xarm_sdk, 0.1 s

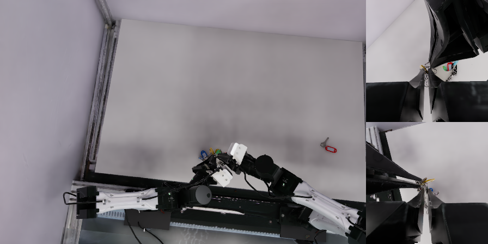R 180 58 206, 32 90 -31, 94 -34 0, 1. L 165 87 213, 82 -50 -28, -58 -72 -38, 3. Camera 11 173 1369, 23 3 -97, 11 -99 0
right.set_servo_cartesian([180.4, 58.4, 206.4, 179.5, -72.1, 70.7])
right.set_gripper_position(13)
left.set_servo_cartesian([165.5, 86.6, 213.5, -126.7, -61.8, -88.4])
left.set_gripper_position(33)

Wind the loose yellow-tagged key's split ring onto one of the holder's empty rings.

right.set_servo_cartesian([178.7, 58.4, 207.4, 181.7, -72.4, 68.7])
right.set_gripper_position(0)
left.set_servo_cartesian([166.5, 88.7, 213.6, -126.7, -61.3, -87.9])
left.set_gripper_position(0)
